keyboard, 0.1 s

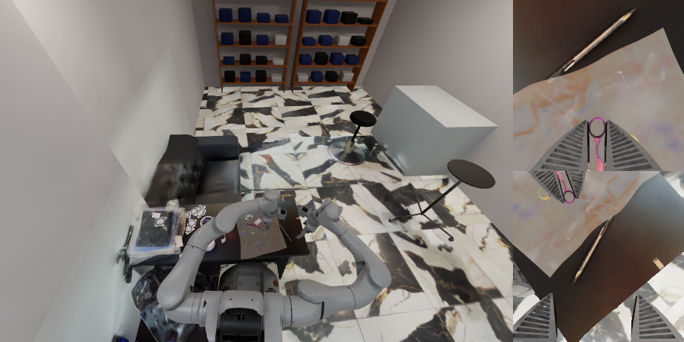R 304 1126 566, -21 97 14, 55 0 84, 97. L 108 1197 626, 1 100 -1, -19 0 -98, 21. Camera 1244, 2 73 68, 100 -3 0

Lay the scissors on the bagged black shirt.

R> x1 L> d1 f1 x21
